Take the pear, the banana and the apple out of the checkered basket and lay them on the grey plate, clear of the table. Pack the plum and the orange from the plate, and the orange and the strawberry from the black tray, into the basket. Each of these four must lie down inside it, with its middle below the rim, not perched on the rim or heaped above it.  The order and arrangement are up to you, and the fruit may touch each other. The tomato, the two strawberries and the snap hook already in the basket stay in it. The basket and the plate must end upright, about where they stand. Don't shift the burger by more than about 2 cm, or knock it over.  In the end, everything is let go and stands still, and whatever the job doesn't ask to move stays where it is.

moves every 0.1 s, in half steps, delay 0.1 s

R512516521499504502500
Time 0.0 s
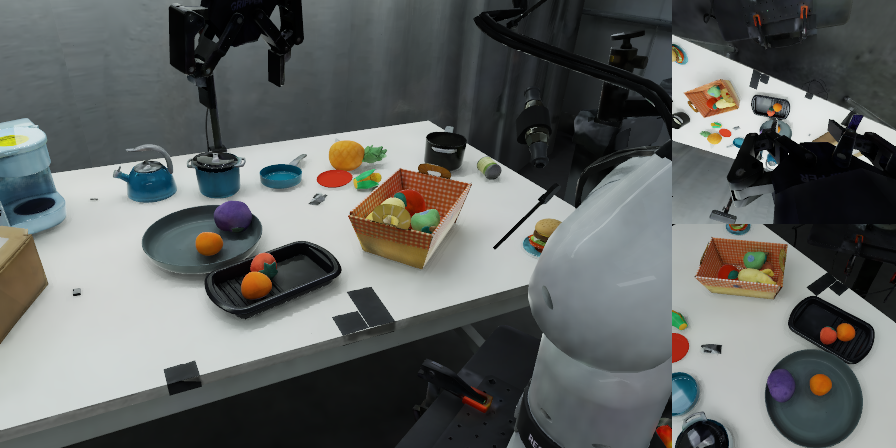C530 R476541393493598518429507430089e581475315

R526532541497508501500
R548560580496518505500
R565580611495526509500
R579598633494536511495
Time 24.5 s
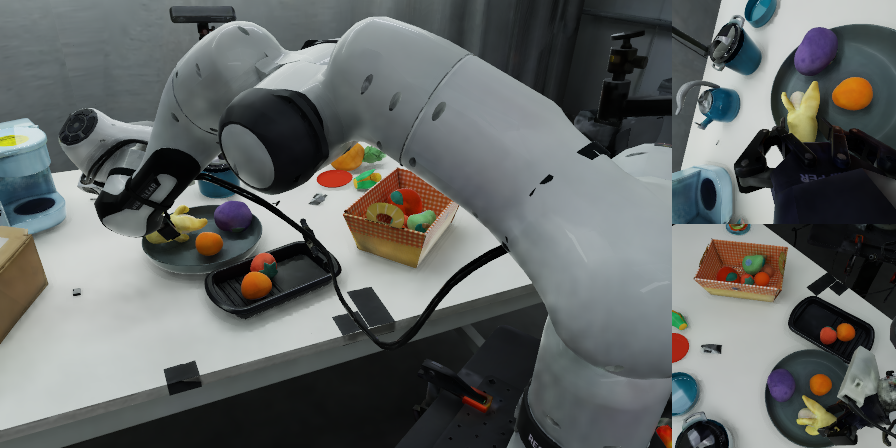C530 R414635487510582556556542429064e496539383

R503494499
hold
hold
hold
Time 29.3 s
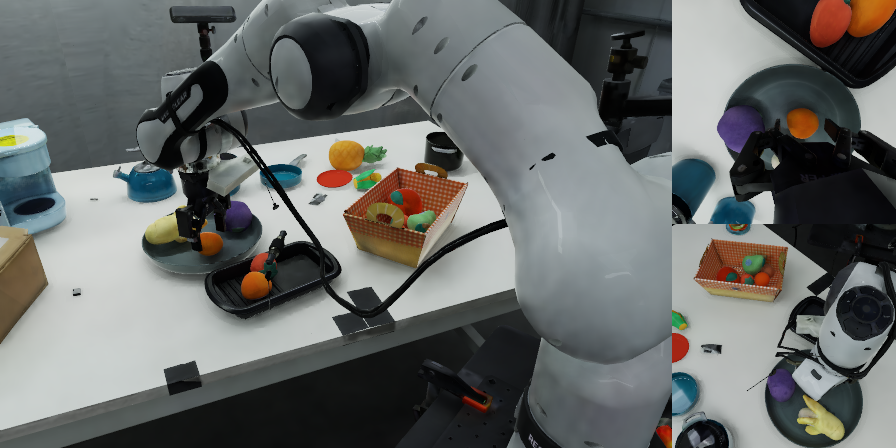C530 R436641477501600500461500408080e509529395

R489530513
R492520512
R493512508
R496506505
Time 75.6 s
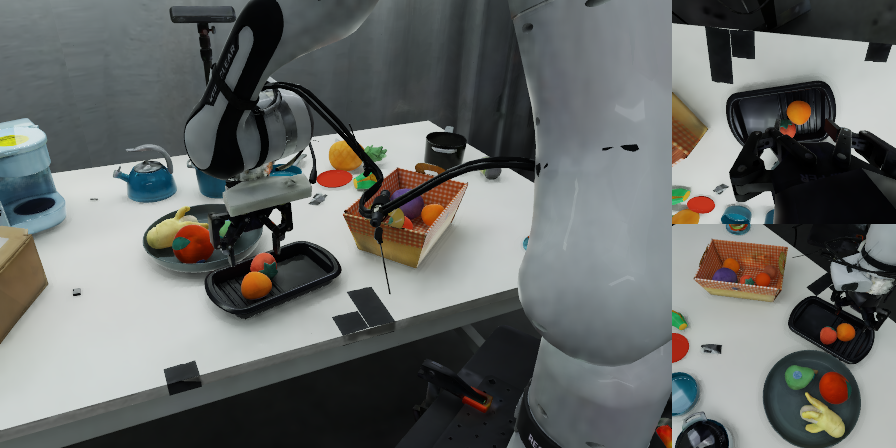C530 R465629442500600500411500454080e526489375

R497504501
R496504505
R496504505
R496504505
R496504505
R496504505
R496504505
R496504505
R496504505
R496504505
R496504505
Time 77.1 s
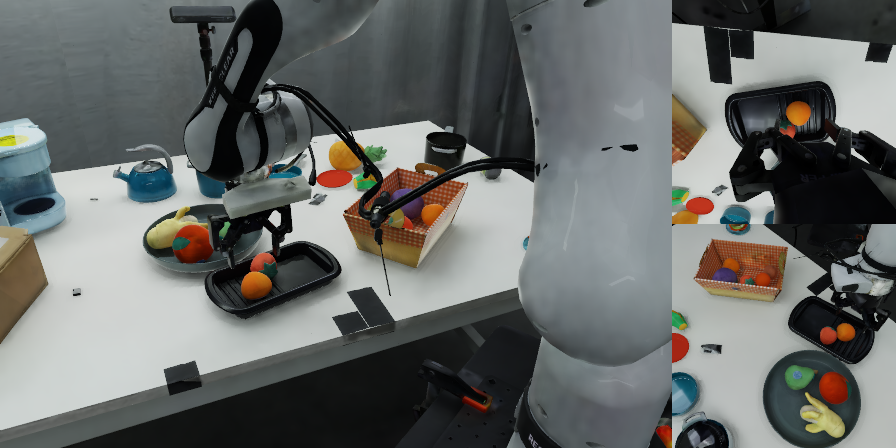C530 R465629442500600500411500454080e525489375

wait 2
R497528503
R492556506
R491572507
R491578507
R492566506
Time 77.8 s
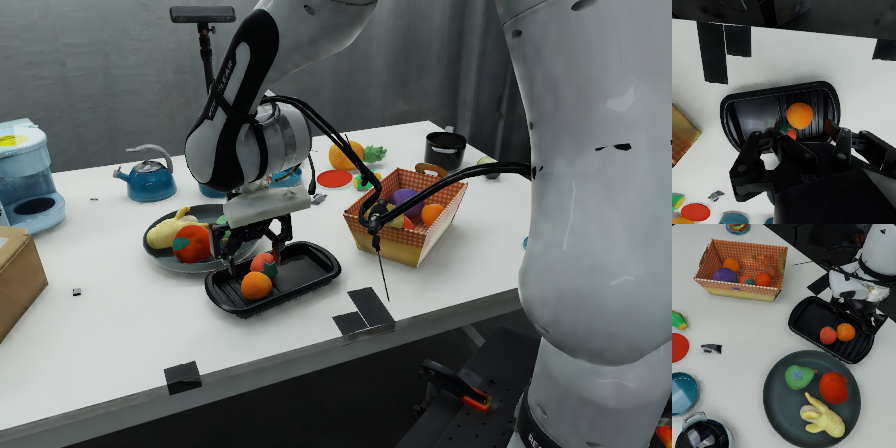C530 R465635443501600500411500454080e523492378

R492550506
R492536506
R492528504
R496516501
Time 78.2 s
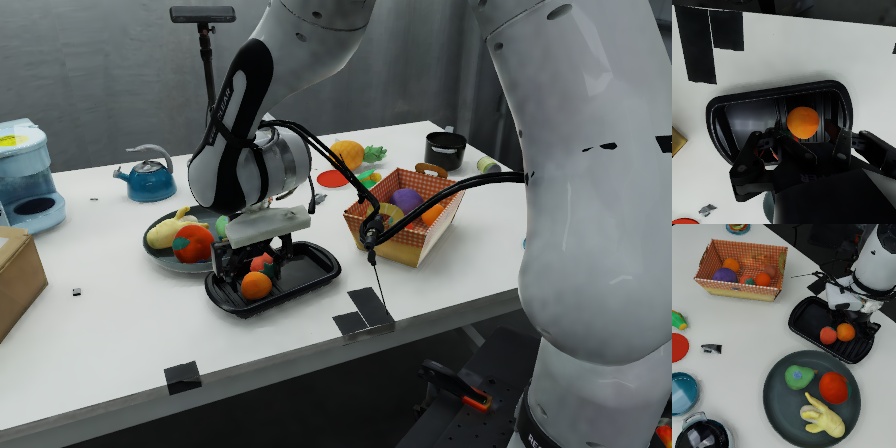C530 R465643443501600499411501454080e520497381

R496508499
R499498496
R502494494
R502492494
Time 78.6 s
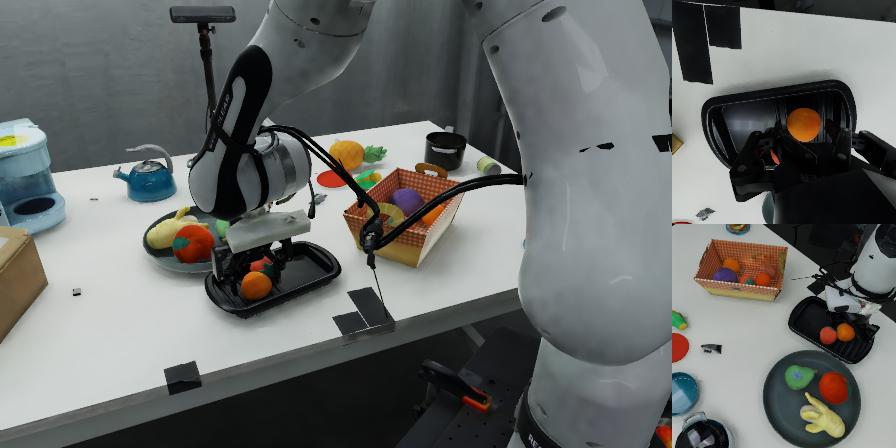C530 R465645443501600499411501454080e520498382

R502494494
R502494494499500502460
R502494494499500502460
R502494494499500502460
R502494494499500502460
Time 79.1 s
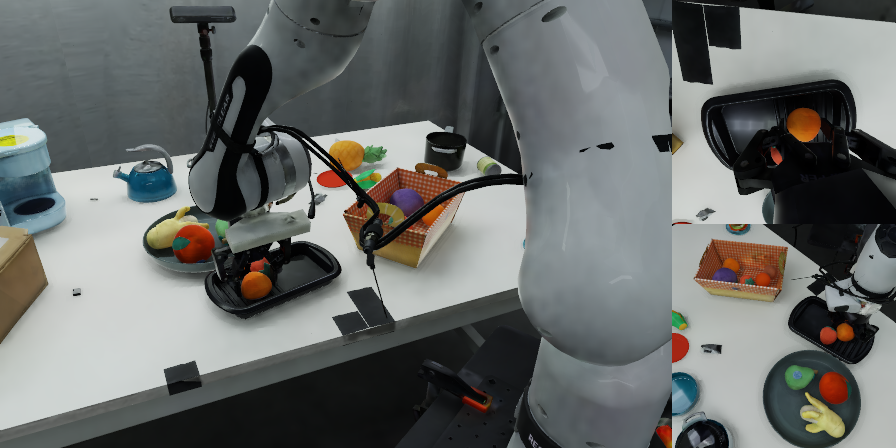C530 R464645443501600499411501454062e520498382

R502494494500500500460
R504494495502500501460
R504494495502500501460
R504494495502500501460
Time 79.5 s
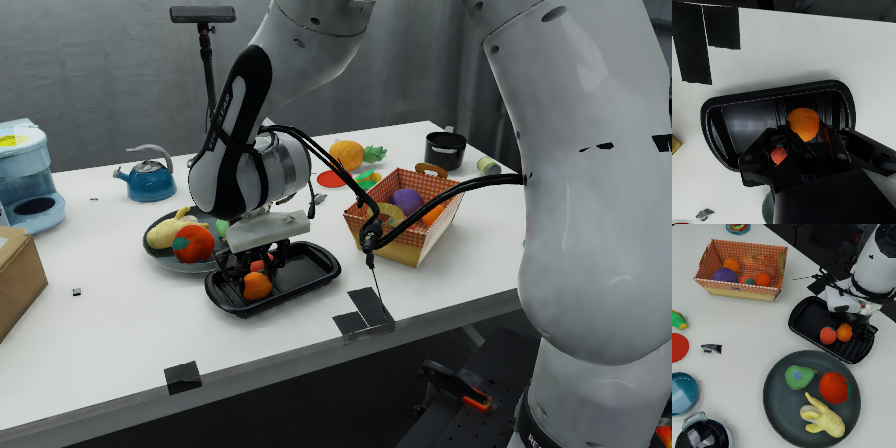C530 R464645443501600499411500454048e520498382

R504494495
R504494495
R503496497
hold
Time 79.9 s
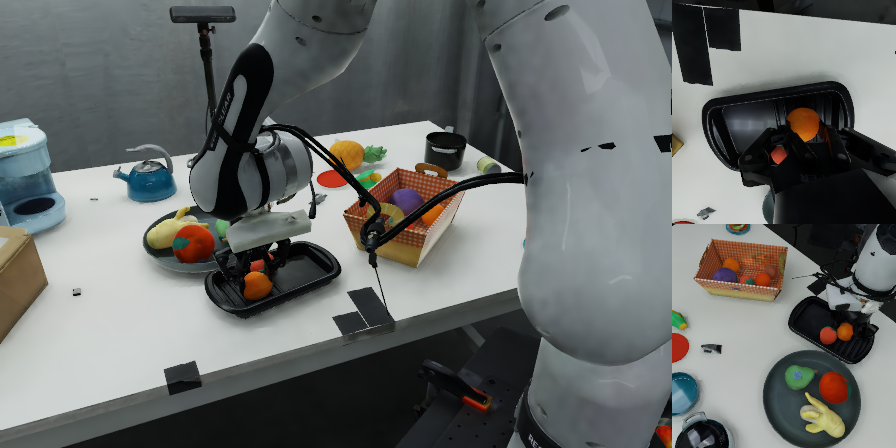C530 R465644442500600500411500454048e520497381

hold
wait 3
R502480494
R506458489
R507412492500496500490
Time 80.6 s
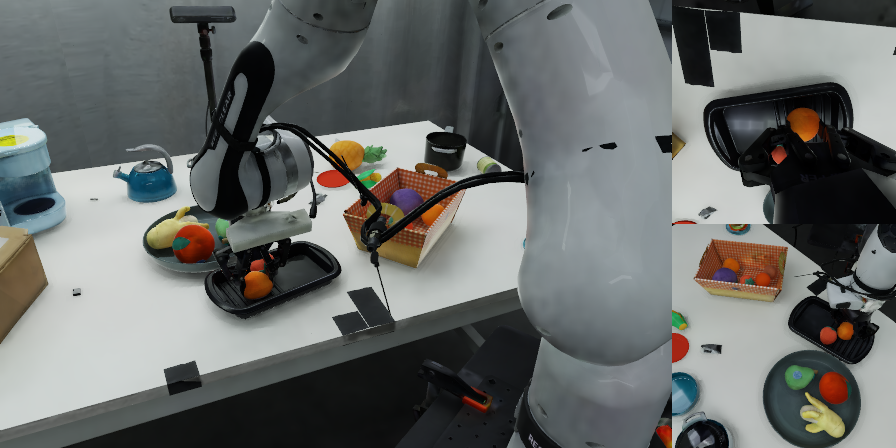C530 R465643442500600500411500455048e521496380

R510370495
R542348513497490497490
R576338526497484497490
R617358547495478496490
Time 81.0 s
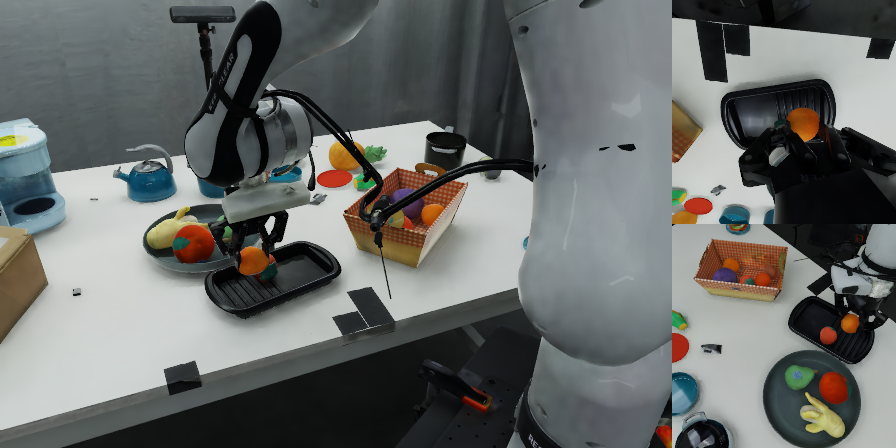C530 R465628444498600501411499454048e527489375

R647382559496474494490
R662412569496470494490
R664432572497468497490
R662448575497466497490
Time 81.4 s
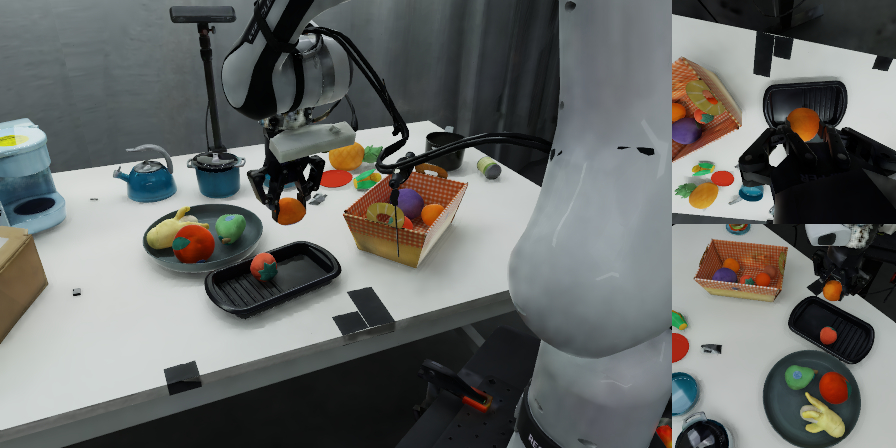C530 R484609454499600502416500446048e539480370

R660456575495466496490
R657464578494466498490
R654468581494466498490
R652474587494466500490
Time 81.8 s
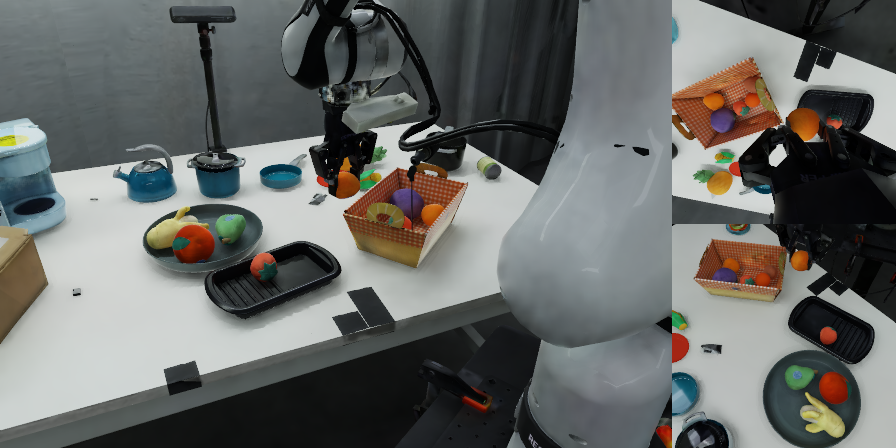C530 R508603466500600503424502435048e546478369

R648480592494466500490
R647498595494468500490
R643518600493470502490
R624560594493472502490
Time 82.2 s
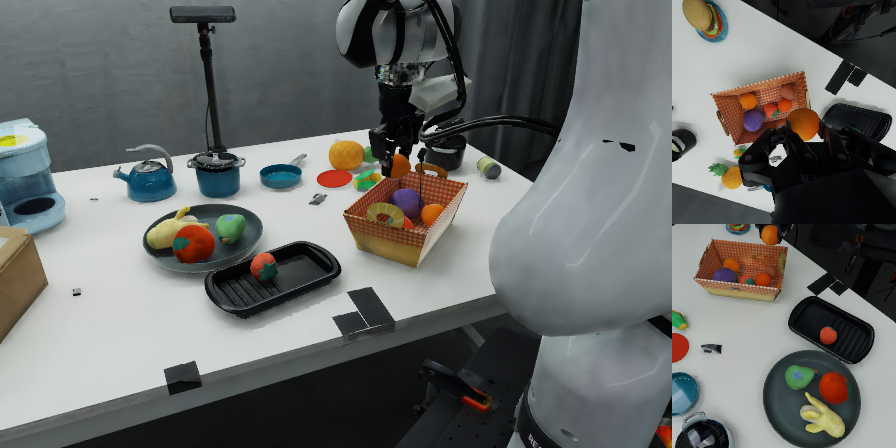C530 R533600478501600503434503425048e552479373

R608592586493474502490
R566636572494480500490
R532664566496484501490
R507670553497488501490
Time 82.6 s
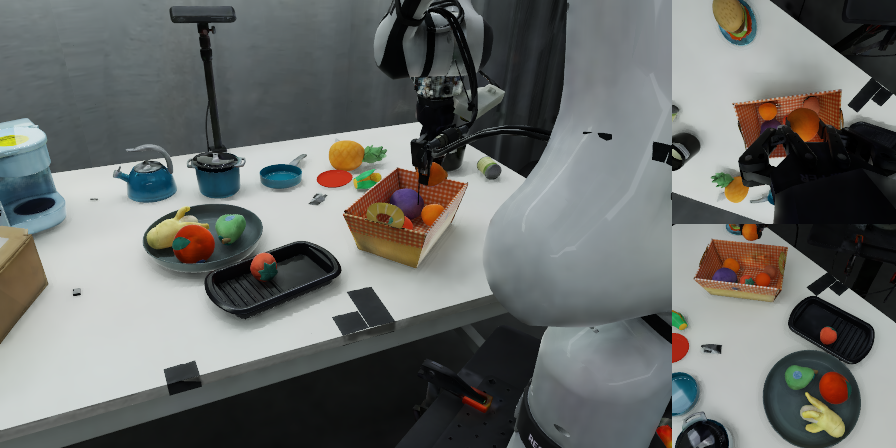C530 R549611486501600501440501420048e553485383

R495664545499490502490
R493626538499492502490
R496590535501492504490
R497558533501492504490
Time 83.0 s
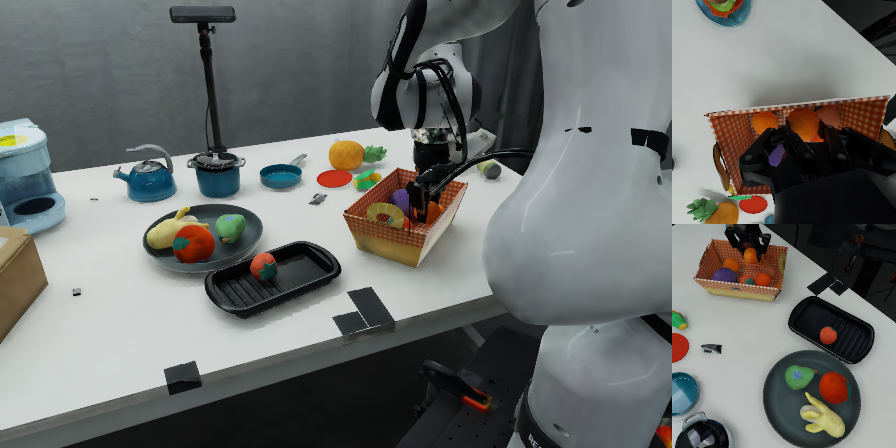C530 R550633488502600499442501418048e551495394

R498542531501494504490
R499528527501494504490
R499522521501494504490
R500518517501494504490
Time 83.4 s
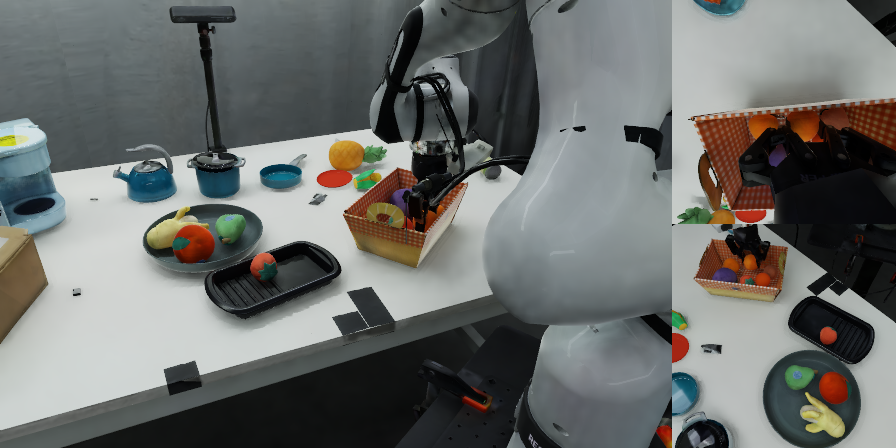C530 R550637489502600499443501418048e551498397

R500516513501494504490
R500516513501494504518
R500516513501494504518
R500516513501494504518
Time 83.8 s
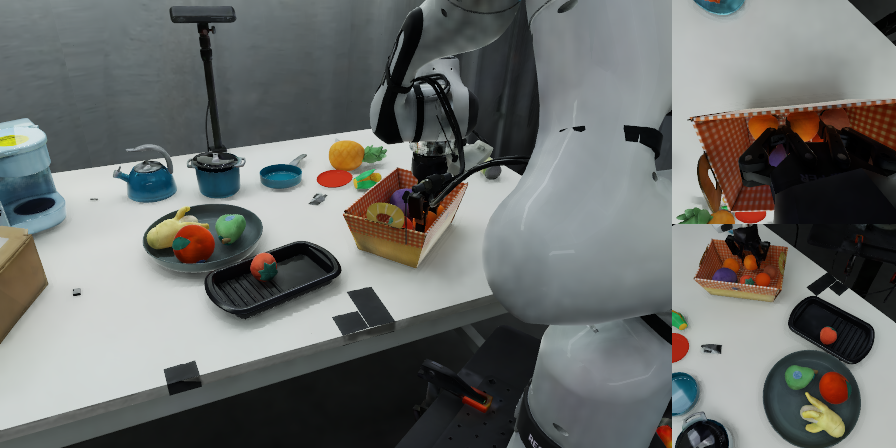C530 R550637489502600499443500418051e551498398

R500516513501494504512
R500514513
R500510513
R498504512
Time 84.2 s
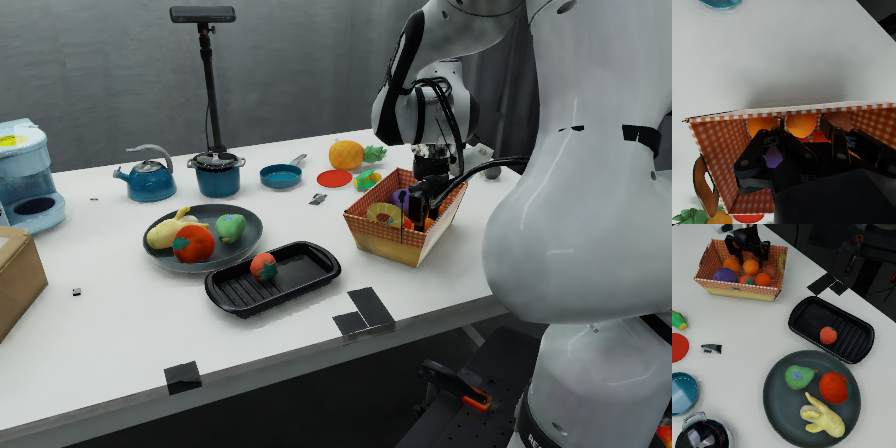C530 R550639489500600499445500417066e551499398

R497500509
R498498506
R498498499
hold
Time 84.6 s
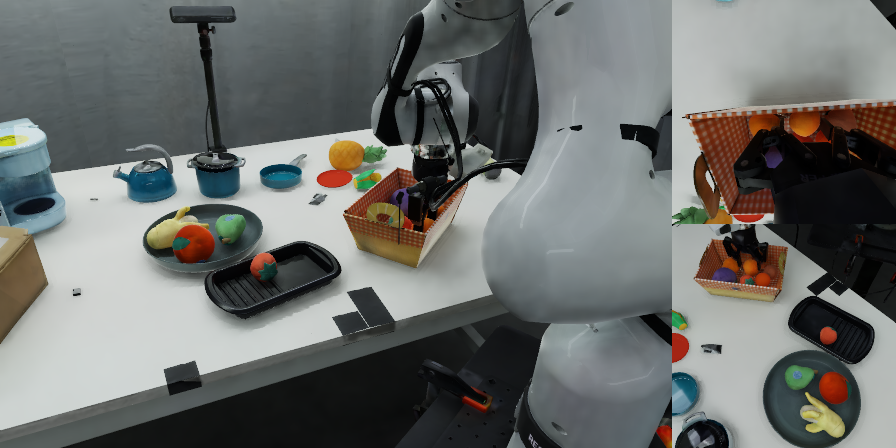C530 R550640491500600500445500416066e551500399

R501498496
R501498496
R501498496
R501498496
R501498496
R501498496
R501498496
R501498496
R501498496
R501498496
R501498496
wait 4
R500478494
R500458487
R502412488
R503376486
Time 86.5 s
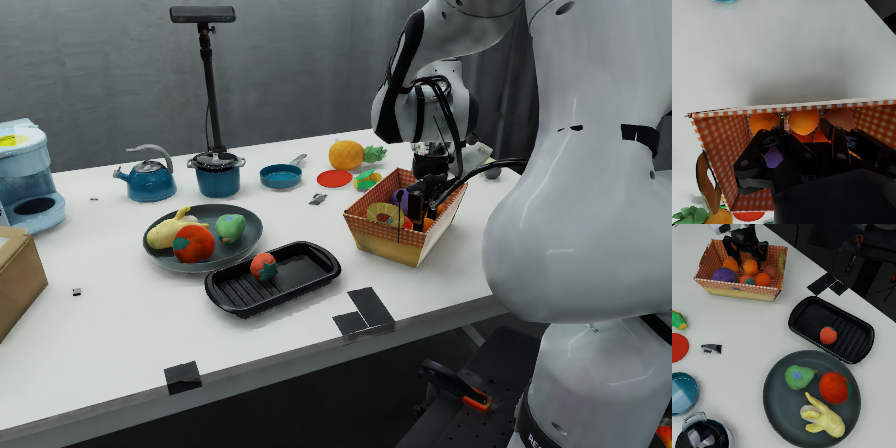C530 R549638491499600499445499416066e552499398

R492346487501502498500
R480332485501504496500
R444348466501506496500
R412372448502508494500
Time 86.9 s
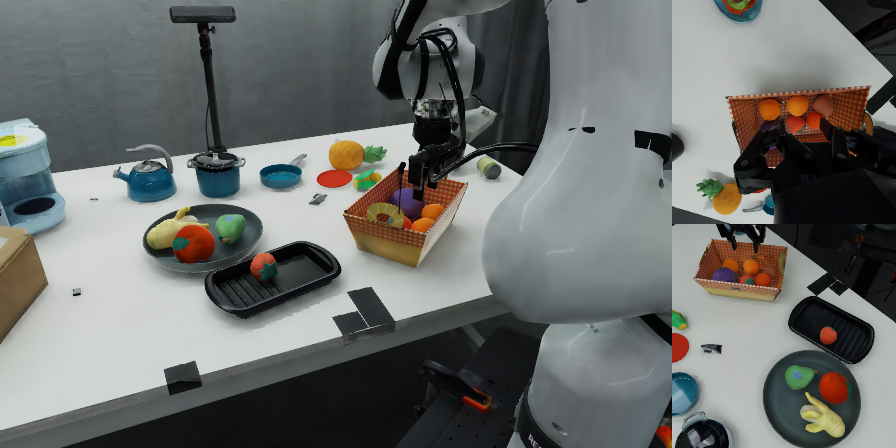C530 R547617491497600499445498417066e553490390

R379412433500510494500
R362442422500512494500
R352468419500512494505
R352484419500514494505
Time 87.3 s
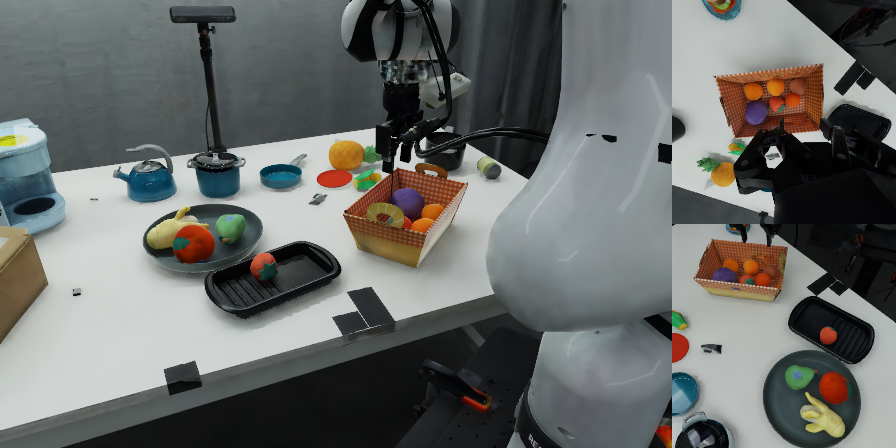C530 R528601484497600499442498419067e549483380

R355496422502514494506
R357502425502514494500
R358512427502514494500
R359520432504516495500
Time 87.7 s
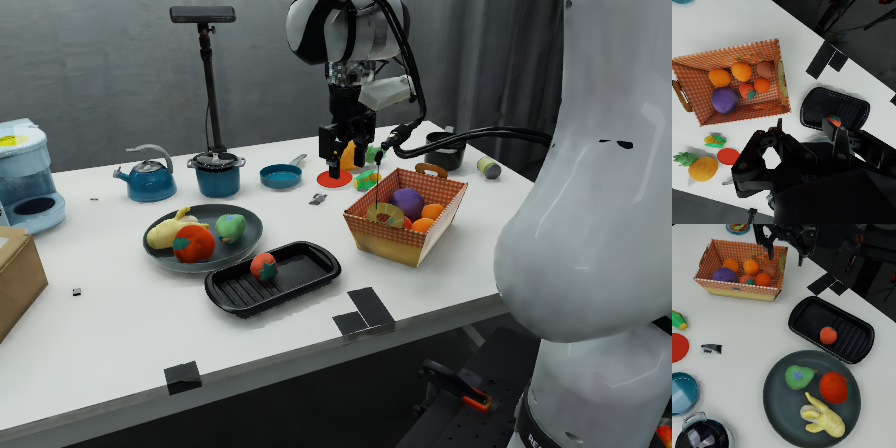C530 R504600473498600498437497422073e544481375

R362536435504516495500
R362554441506514496500
R370586453506514496500
R376614466508512496500
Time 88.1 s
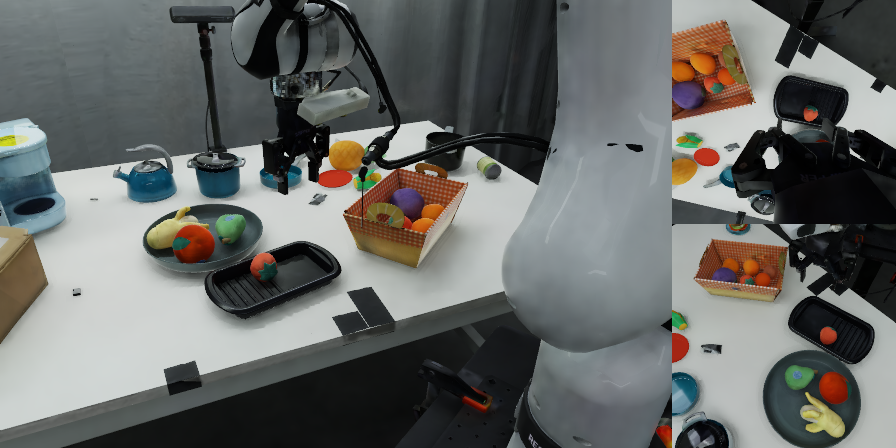C530 R482603461499600497433497426073e538482373

R405646482508512496500
R429668499508510496500
R457630513507508498500
R473584522507506498500
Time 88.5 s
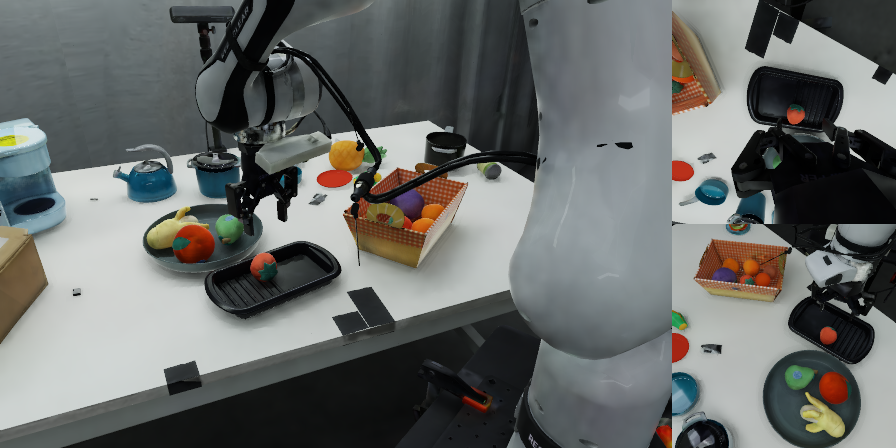C530 R469621454500600497430497429073e530489378

R483538526507504498500
R483508524508502501500
R486500521508502501500
R490502516508502501500
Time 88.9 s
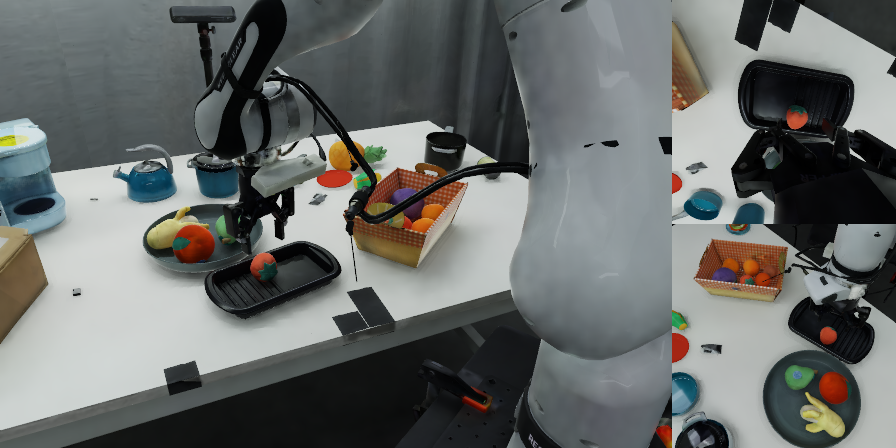C530 R467628455500600497429498430073e526493382

R492506510506502500500
R494508506
R496508501
R496508499
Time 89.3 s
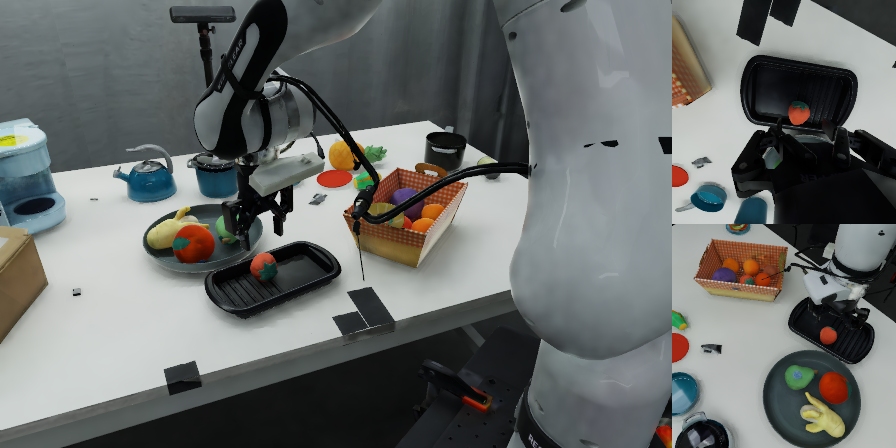C530 R467628457500600500428500430073e526493382

R498504499
hold
hold
hold
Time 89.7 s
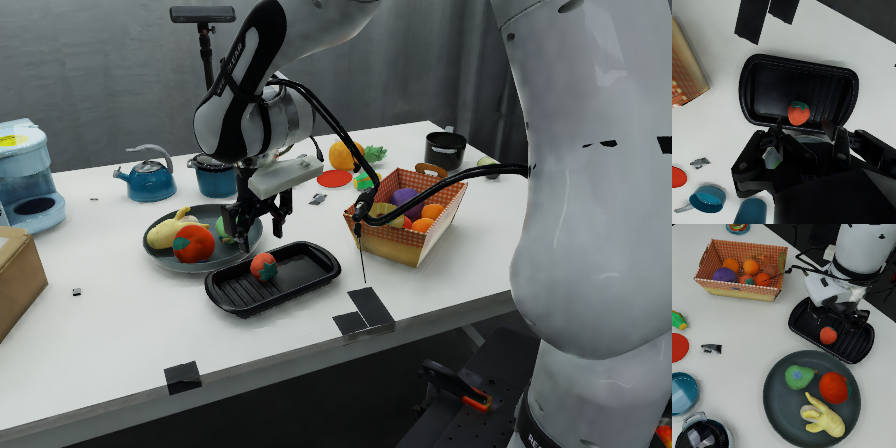C530 R466629457500600500428500430073e526494382

hold
R497526501
R495556502
R495572502
R495578502
R494566504
R496550505
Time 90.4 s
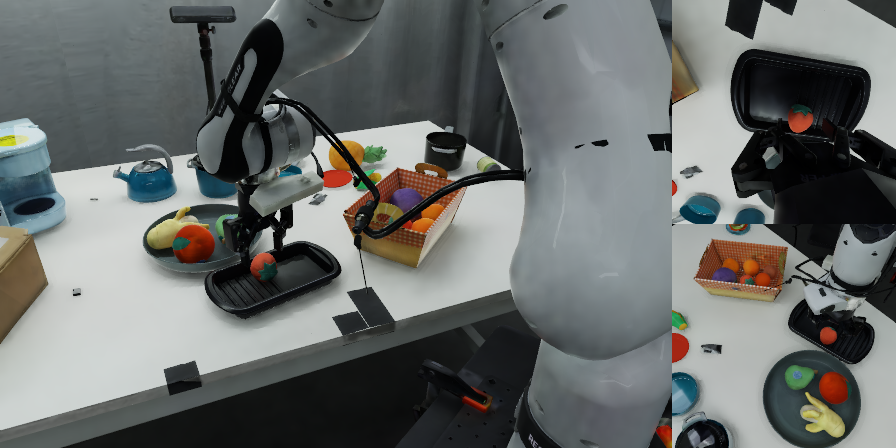C530 R466638456500600500428500430073e523498385

R495536507
R496530505
R499518504
R500508500
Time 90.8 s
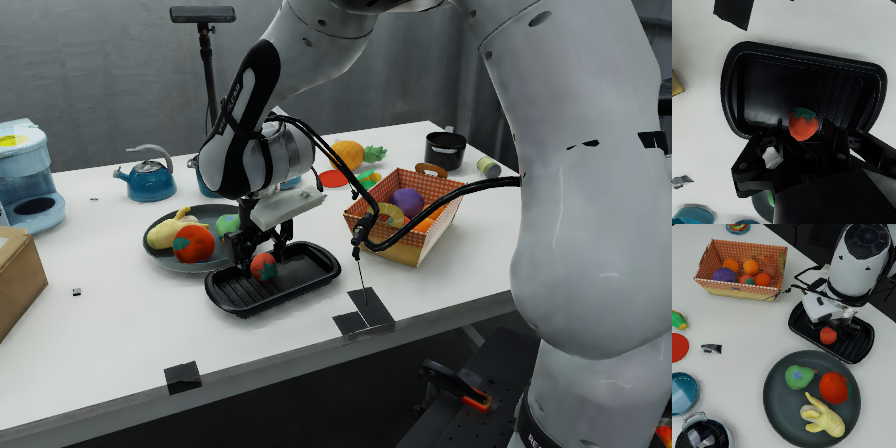C530 R466644457500600500428500430073e521502387

R503500497
R504494495
R505494493
R505494493
R506494494500500500460
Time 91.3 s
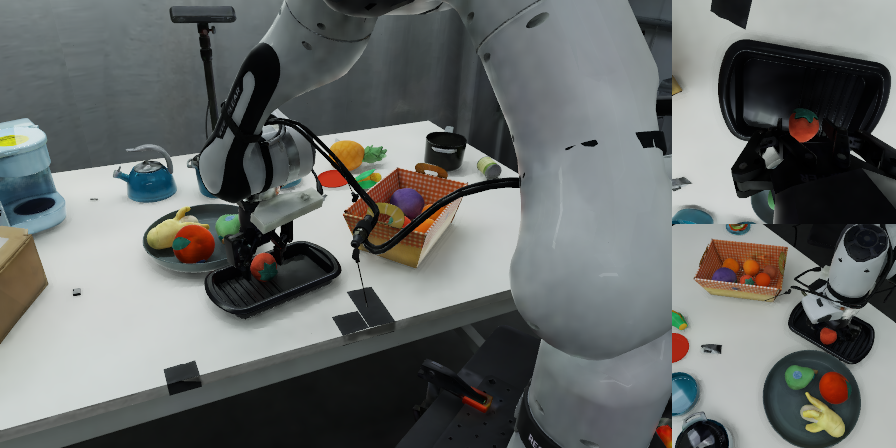C530 R466645457500600500428500430073e521502388

R506494494500500500460
R506494494500500500460
R506494494500500500460
R506494494500500500460
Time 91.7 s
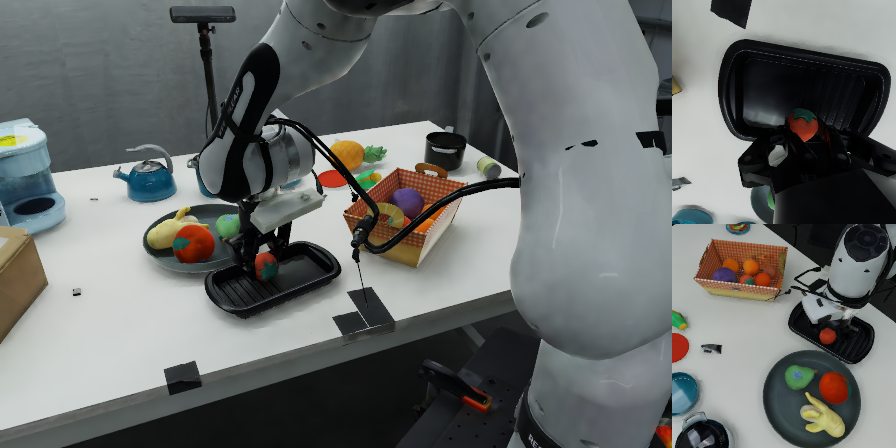C530 R466645457500600500428500430046e521502388

R506494494500500500460
R506494494500500500460
R506494496500500500460
R503496497
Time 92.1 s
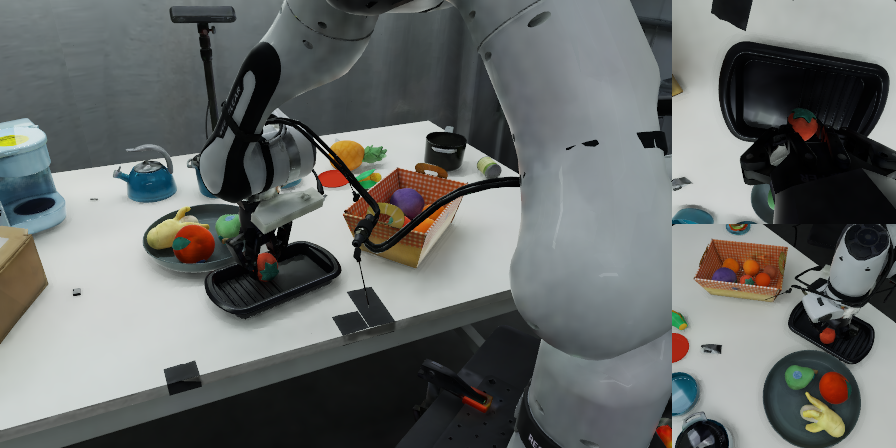C530 R466644456500600500428500430042e521502387

hold
hold
hold
hold
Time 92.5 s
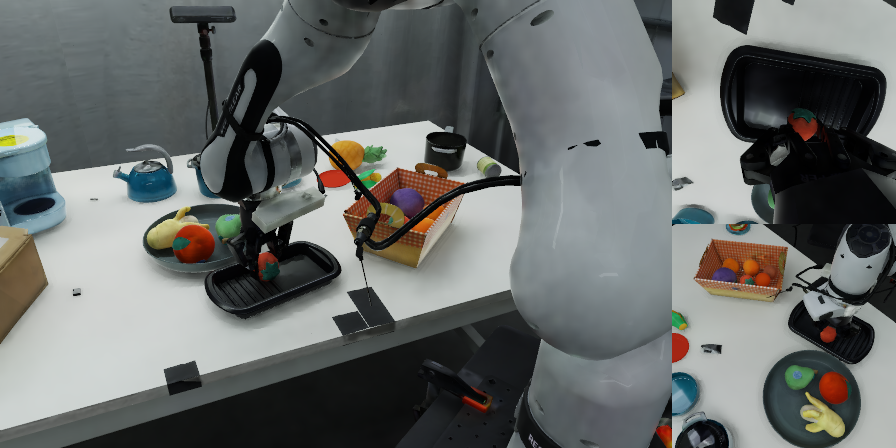C530 R467644456500600500428500430042e522501387

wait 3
R503478497
R507454492
R515410501498500499490
R522374510496500501490
R561356525489502501490
R593352538487500502490
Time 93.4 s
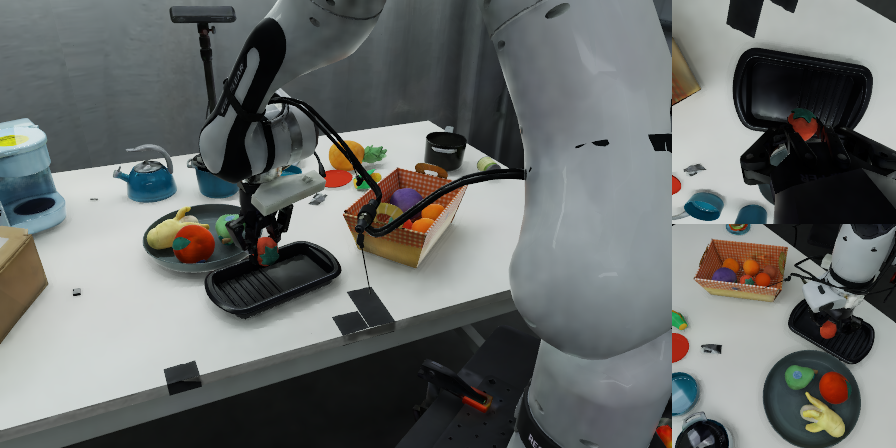C530 R467633458499600501427500431042e526496384

R625370548482498504490
R639388552480498508490
R644410554477498511490
R641422557477496511490
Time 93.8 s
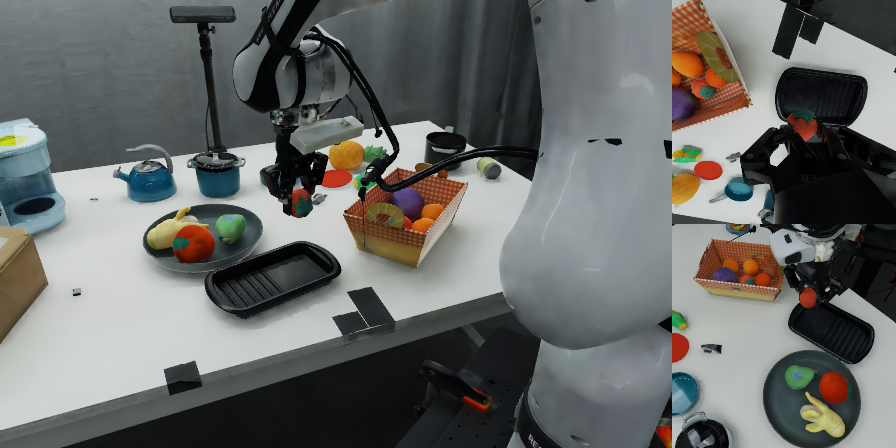C530 R486614468498600497426497433042e537488381

R637438562476496513490
R634450572478494514490
R620488569481494512490
R604524568483494513490
